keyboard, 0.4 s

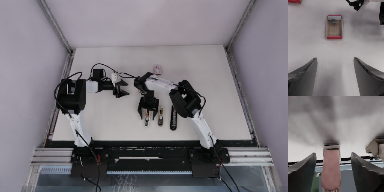R -7 932 383, -1 94 -33, 99 -4 -13, 55. L -138 907 560, 95 26 15, 15 0 -99, 60. Camera 957, -3 87 49, 100 3 0

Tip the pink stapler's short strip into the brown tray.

R> f3 k1 x1 L> x1
